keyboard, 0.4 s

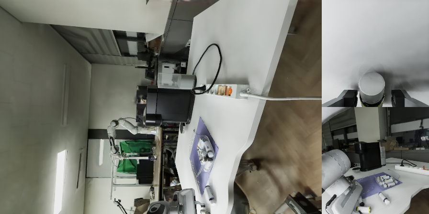R -828 300 -211, 57 81 8, -15 0 99, 39. Camera 315, -93 11 34, 12 99 0

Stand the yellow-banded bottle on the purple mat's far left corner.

> f1 w1 x5
